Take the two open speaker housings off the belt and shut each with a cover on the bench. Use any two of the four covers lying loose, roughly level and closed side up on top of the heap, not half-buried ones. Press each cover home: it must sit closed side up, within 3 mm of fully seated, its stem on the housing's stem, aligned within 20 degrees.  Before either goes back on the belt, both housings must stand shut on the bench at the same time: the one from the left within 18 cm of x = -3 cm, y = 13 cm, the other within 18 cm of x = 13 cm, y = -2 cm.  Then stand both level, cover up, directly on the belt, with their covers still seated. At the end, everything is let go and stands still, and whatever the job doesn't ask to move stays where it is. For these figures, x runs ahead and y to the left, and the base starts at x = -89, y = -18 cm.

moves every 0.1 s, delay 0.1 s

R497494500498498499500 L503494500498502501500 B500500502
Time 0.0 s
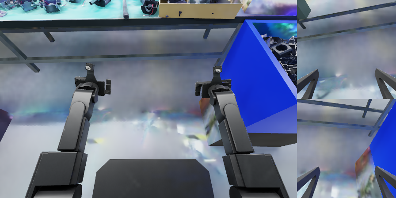C560 R572630350509552585599484499099e579607233 L438628352492551586599515500099e431606234

R493488501497494497500 L507487500497505503500
R490474503496491496500 L510476501496508504500
R490464505496489495500 L511465503496510506500
R489452509497487493500 L513454507496512507500
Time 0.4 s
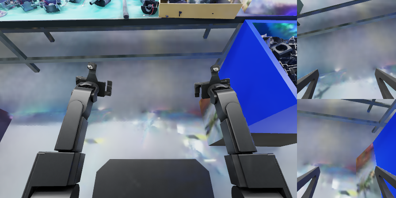C560 R569628348505561579598483507099e581606234 L440627350497560580598517491099e428605235

R486450508495485492500 L517450507495514507500
R484449507495484493500 L517448506496515508500
R485449507495485493500 L517449505495515508500
R485450506494485492500 L517451505494515509500
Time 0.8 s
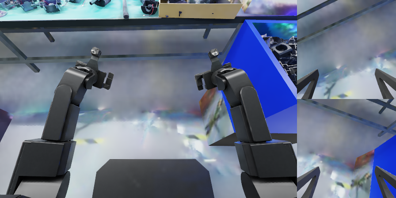C560 R563613349495571571593478529099e588602243 L447613350507570571593522469099e421601244

R485451506494485492500 L517450506495514508500
R486452506494485492500 L517452504495514508500
R486454505494485492500 L516454503494514508500
R486454505494485492500e531458545 L516455504494514508500e480465545
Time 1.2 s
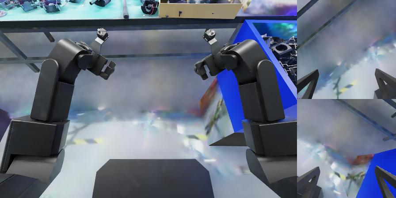C560 R556597349488580558583476551099e595593259 L454597349514580558581524447099e415593258

R487456505493485492500e559425551 L515456506494514509500e451433551
R495458507493485487500 L510459506493514512500
R499460508493485486500 L503462507493514515500
R491465509492486489500 L510465509492514511500
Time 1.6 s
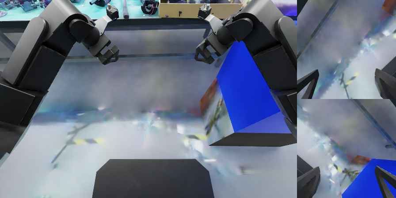C560 R549579350482588545566477571099e610567278 L462580350519588544565523428099e402569277

R492470511491487489500e508415538 L511469511491513511500e493414541
R499471514491488489495 L506471515491511511494e501418535
R503471517491490489495 L500471517492510512494
R499474518490490491491e484429524 L502472519491510511491
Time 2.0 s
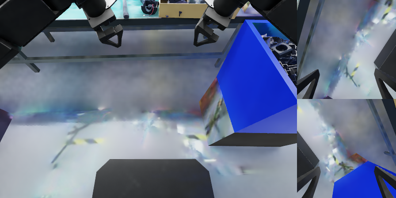C560 R542566352484594529546482587096e612536293 L470567352517595528544518412095e399537293

R496474519490488490494e475428523 L508473519491511510495e527429524
R494471522491489490492 L510471523492511510492
R495473523491490491495 L506471524492510510495
R497477522492492492493 L504476524493507509494e546440515
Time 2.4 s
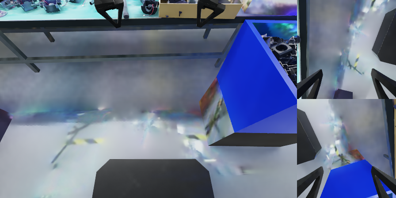C560 R538555357490599511525492596085e603510301 L475555356512599510522508403084e409511301

R501478523494494492500 L501478523494506509500e549444511
R503483519496496494500 L498481521496504508500
R504486517497498494500 L497486519498502507500
R505493510498500497500e478480502 L497493511499499504500
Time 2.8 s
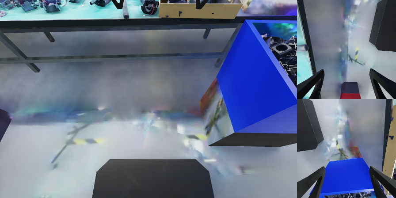C560 R535548362496600500512500599079e588494306 L478548361504600499508499400080e425494306

R507496509501502496500 L494495509502497504500e510488499
R506497503 L496496504
R504498503 L496496504
R503498502 L498496503
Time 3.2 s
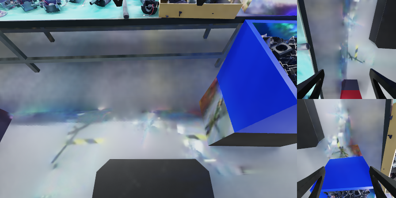C560 R536547364499600499512501599079e583490306 L478548363501600499509499400080e429490306

R502498502 L498496503
R502497502 L499497502
R501497501 L500498501
R500498501
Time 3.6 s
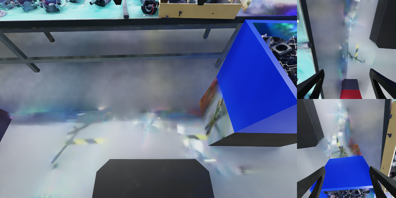C560 R536547364499600500513501599079e583490306 L477547363501600500509500400080e430490306

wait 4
B505501501
B510501501
B515502500
B519503500
B520504500
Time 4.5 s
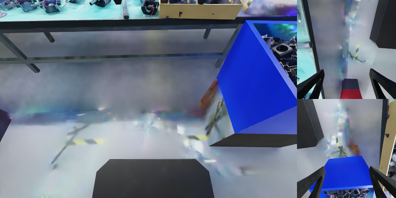C560 R538546363499600500512500599079e584489306 L479546362500600500510500400080e432489305

B521504500
B521504500
B521504500
B521504500
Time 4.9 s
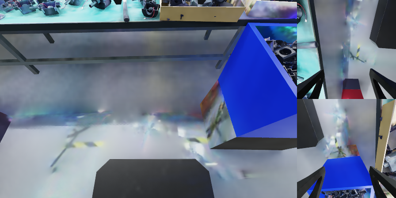C560 R538546362499600500513500599079e584489304 L479546362500600500509500400080e431489305

B521504500
B521504500
B521504500
B521504500
